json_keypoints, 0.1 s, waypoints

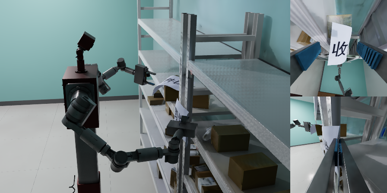R 544 -192 55, 43 90 0, 90 -43 0, 2. L 462 522 70, 72 -69 -12, 9 -8 99, 74. Base. Head 0 34. Camera 127 -1743 768, 11 93 -34, 99 -12 0
{"right": {"points": [492.5, -300.7, 54.6, 534.4, -187.7, 54.7, 554.1, -197.1, 54.6]}, "left": {"points": [376.2, 605.0, 84.2, 466.0, 518.5, 116.7, 457.9, 526.1, 23.4]}, "base": [0.0, 0.0, 0.000], "head": [0.000, 0.600]}

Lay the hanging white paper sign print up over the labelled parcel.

{"right": {"points": [481.8, -300.5, 57.4, 524.7, -188.0, 57.6, 542.8, -196.7, 57.5]}, "left": {"points": [376.3, 604.7, 84.5, 466.1, 518.0, 116.3, 457.9, 526.2, 23.0]}, "head": [0.000, 0.598]}
